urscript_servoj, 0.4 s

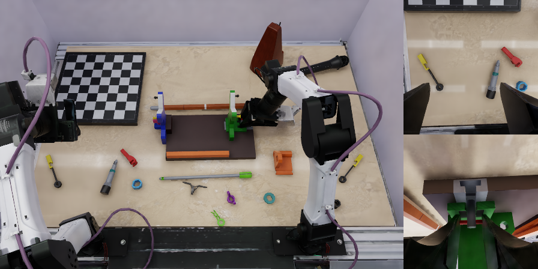R joints 11 119 87 -56 -17 101, 377 -144 37, -4 29 -95, -100 0 4, 27. L joints 20 61 69 -60 13 16, 243 362 231, 64 0 -77, 0 -100 0, 86. Camera -165 -13 957, 48 1 -88, 0 -100 -1
servoj([0.1949, 2.0855, 1.5133, -0.9749, -0.3028, 1.7678]) # right
rq_move(177) # right
servoj([0.3443, 1.0636, 1.2115, -1.0509, 0.2247, 0.2774]) # left
rq_move(4) # left

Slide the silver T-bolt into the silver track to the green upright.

servoj([0.1955, 2.0855, 1.5133, -0.9739, -0.3031, 1.7649]) # right
rq_move(203) # right
servoj([0.2951, 1.1092, 1.1910, -1.0254, 0.2485, 0.2469]) # left
rq_move(122) # left
